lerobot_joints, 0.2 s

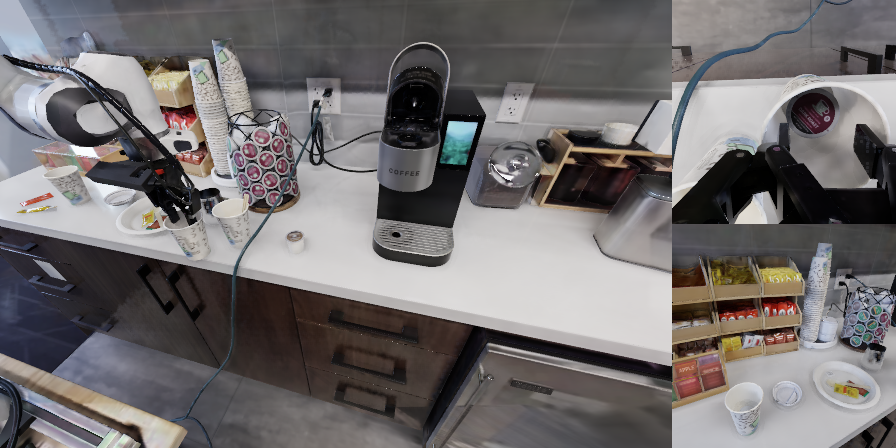R joints -19 0 10 -147 0 148 -9, 443 -70 110, 0 0 -100, 1 100 0, 51. Camera 57 -590 495, 75 26 -61, 31 -95 -3
{"j1.pos": -19.2, "j2.pos": -0.3, "j3.pos": 10.1, "j4.pos": -147.1, "j5.pos": -0.3, "j6.pos": 147.7, "j7.pos": -9.2, "grip.pos": 58}

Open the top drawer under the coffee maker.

{"j1.pos": -19.2, "j2.pos": -1.1, "j3.pos": 10.1, "j4.pos": -147.2, "j5.pos": 0.0, "j6.pos": 147.2, "j7.pos": -9.3, "grip.pos": 58}
